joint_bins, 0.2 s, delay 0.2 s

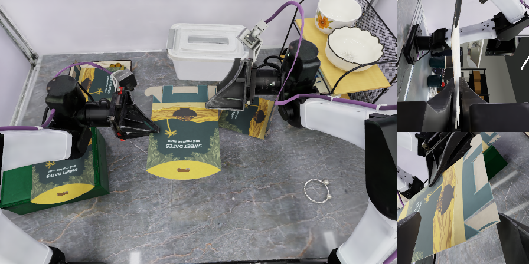R joints 15 109 64 44 -74 42, 358 -33 224, 1 100 1, 73 0 -68, 84. L joints -8 101 43 54 82 -86, 288 92 209, 1 -100 -1, 2 -1 100, 2. Camera -2 -8 707, 49 1 -87, 0 -100 -1

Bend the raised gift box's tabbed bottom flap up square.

128 129 128 130 128 130 254 128 128 128 128 128 128 0
